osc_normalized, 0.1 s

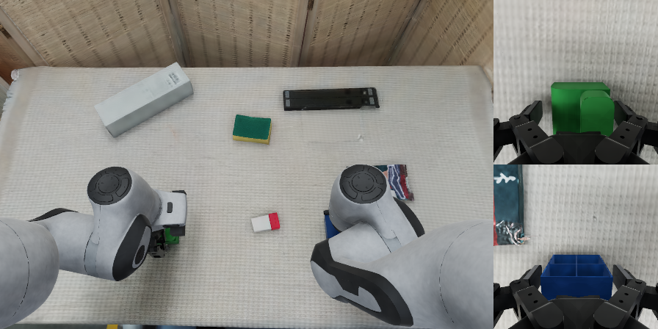R 417 -231 32, 0 -15 -99, -100 -4 0, 85. L 418 200 22, 1 -4 -100, -100 -4 -1, 85. Camera 234 -12 857, 39 2 -92, 1 -100 -2

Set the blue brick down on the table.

[0.000, 0.011, 0.063, 0.000, 0.000, 0.000, -1.00, -0.001, 0.003, 0.061, 0.000, 0.000, 0.000, -0.99]
